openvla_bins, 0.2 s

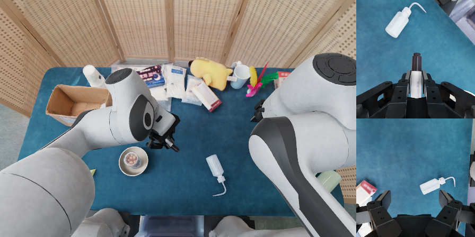R 237 44 584, 1 36 93, -7 93 -36, 76. L -34 87 695, 32 57 75, -61 74 -30, 16. Camera 861, 0 -36 -93

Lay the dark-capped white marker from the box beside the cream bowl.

128 128 128 128 128 128 229 140 139 129 128 132 137 1
